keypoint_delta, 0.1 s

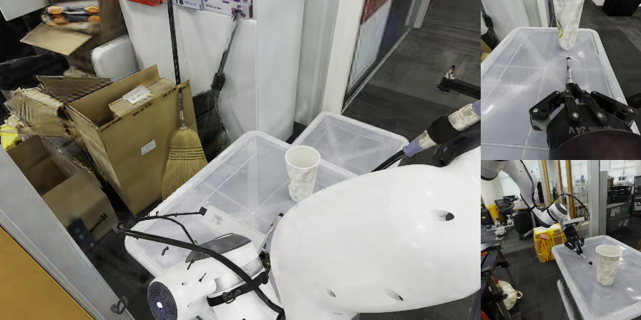R 12 695 407, 44 62 65, 82 1 -57, 18. Camera 729, -3 70 71, 100 5 0

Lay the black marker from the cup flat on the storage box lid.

R502510499517503487487503507
